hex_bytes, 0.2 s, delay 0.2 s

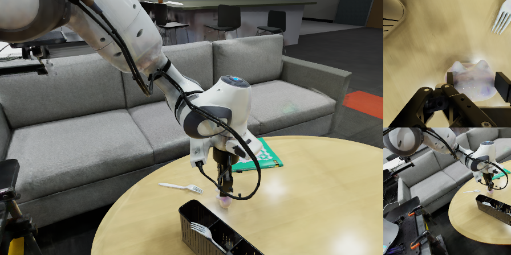R 92 522 592, -2 100 10, -1 -10 100, 58. Camera 601, 0 48 88, 100 0 0

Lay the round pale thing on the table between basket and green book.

7FF7FF80A8017FB7F1770
